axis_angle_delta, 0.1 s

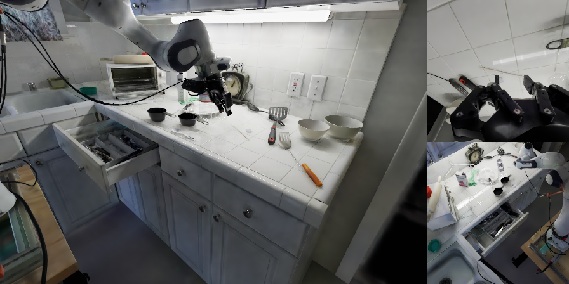R 751 -241 321, 36 -18 -92, 25 96 -9, 48. Camera 127 -760 605, 65 60 -46, 69 -73 1

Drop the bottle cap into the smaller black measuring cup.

position: 8.7 -4.5 -1.6; rotation: 0.32 -0.85 -0.42 6.9; gripper: 4.9
